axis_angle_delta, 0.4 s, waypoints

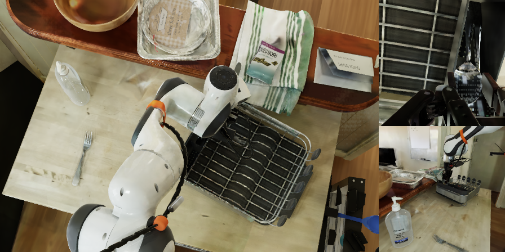R 650 -81 172, 0 2 -100, 14 99 2, 32. Camera 221 -96 1518, 28 6 -96, 22 -98 0

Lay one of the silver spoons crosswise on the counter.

position: 2.3 -1.3 14.0; rotation: -0.35 -0.94 -0.01 15.1; gripper: 0.0
